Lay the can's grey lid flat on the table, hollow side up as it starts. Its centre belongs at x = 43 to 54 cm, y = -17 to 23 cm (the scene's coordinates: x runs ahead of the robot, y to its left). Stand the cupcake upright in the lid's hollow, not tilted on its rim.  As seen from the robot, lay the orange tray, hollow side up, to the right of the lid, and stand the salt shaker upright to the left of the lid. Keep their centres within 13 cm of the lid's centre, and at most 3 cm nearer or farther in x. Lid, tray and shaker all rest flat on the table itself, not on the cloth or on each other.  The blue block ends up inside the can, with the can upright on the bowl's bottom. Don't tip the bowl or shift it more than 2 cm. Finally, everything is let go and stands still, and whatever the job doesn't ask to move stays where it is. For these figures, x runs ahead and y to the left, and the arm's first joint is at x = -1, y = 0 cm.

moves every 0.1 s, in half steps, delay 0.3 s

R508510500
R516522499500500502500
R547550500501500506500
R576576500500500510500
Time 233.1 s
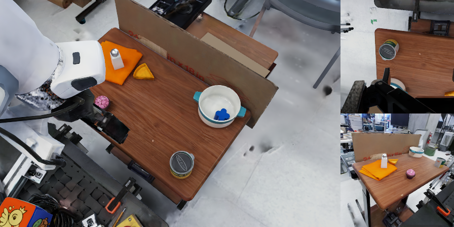C564 R469631303527596499419523554088e373528225

R607604496500500518500
R631620500499500524500
R645632502498500528500
R652638508498500530500
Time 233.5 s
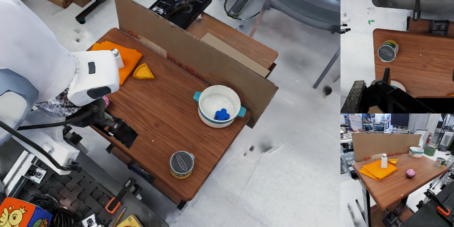C564 R475639302523597500419519555088e381526231

R645640511498500526500
R636638513497500524500
R610624513498498518500
R587608513499498512500
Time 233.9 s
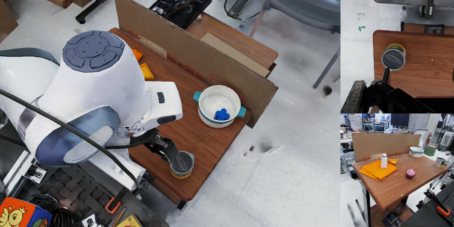C564 R495659301507600500417505556088e406527250

R559580511500498508500
R537556510
R522528511
R512510511
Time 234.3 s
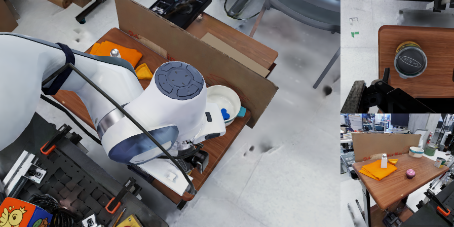C564 R506675301500600498417501556088e423534263

R508500510
R507498508
R505498507
R505498505
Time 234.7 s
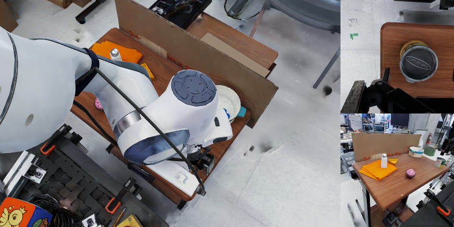C564 R508678302499600498417500556088e427536266

R503500503
hold
hold
hold
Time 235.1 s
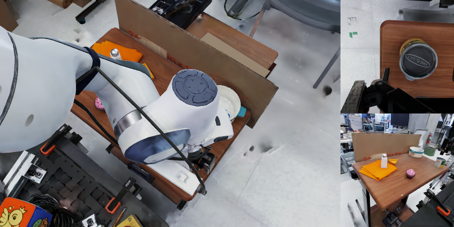C564 R508677302499600499417500556088e427536265

hold
hold
R498514500
R498528500
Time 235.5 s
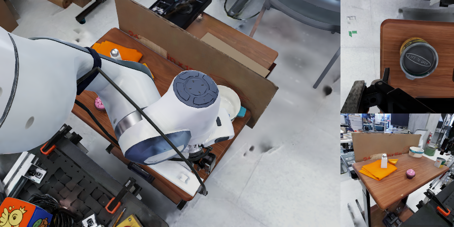C564 R508678302499600500417499556088e428537266

R496544499
R495554497
R495550497
R497540497
R498524498
R500512500
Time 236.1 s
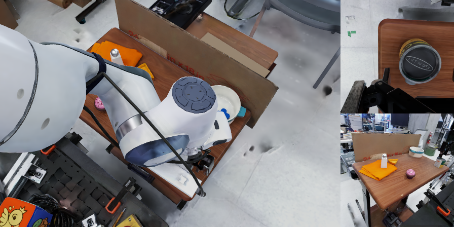C564 R508684302499600500417499556088e430539268

hold
hold
hold
hold
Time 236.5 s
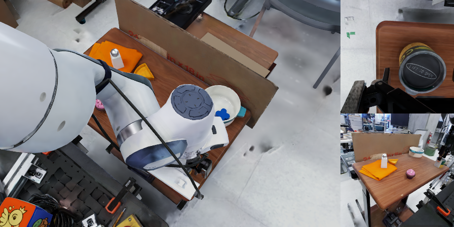C564 R507688302499600500417499556088e432541269

R500498500500500500460
R500500500500500500460
R500500500500500500460
R500500500500500500460
R498500500500500500460
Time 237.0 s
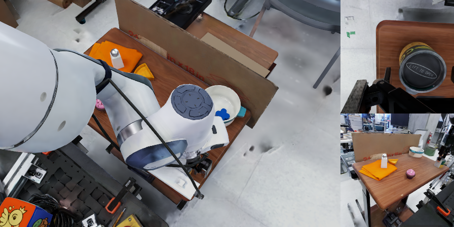C564 R508688302499600500417500556075e432541269

R498500500500500500460
R498500500500500500460
hold
hold
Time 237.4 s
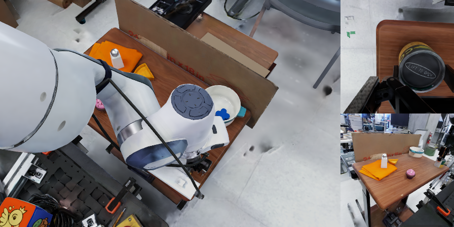C564 R508687302499600500417500556065e432541269

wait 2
R498486498
R498472498
R490452508500502500490
R480434516500506500490
R442440549498516502490
R407454578498526502490
R374482602496536501490
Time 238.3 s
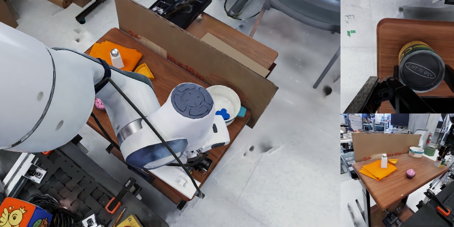C564 R508685303500600501417500556065e430540269

R358506609496542501490
R361526605494546501490
R372536599494548499490
R394542584497544497490
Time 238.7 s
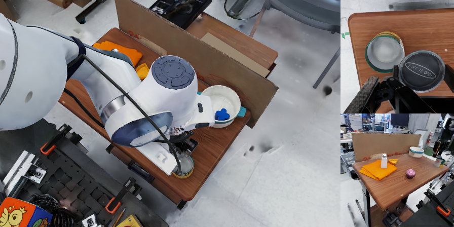C564 R492682322498600502428498570065e424537272

R415550572497538497490
R438552552497530497490
R455552539497524497490
R474546527497518497490
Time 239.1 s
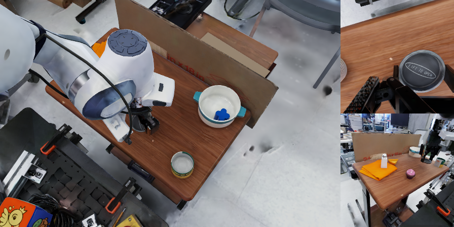C564 R474688336498600501443498582065e420539279

R486542519498514498490
R497536514498510498490
R502530511498508498490
R502524509498506500490
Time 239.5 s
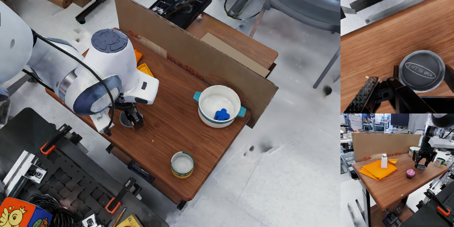C564 R469694340499600500449499586065e420541283

R502520509
R500514510
R500512508
R500508508
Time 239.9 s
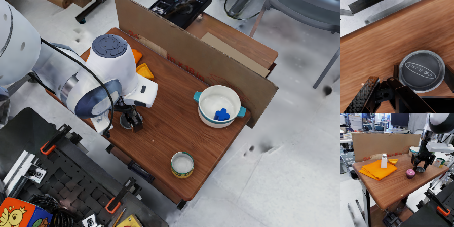C564 R469698340499600500450500587065e421544286

R501506506
R503504507
R501502506
R501502506
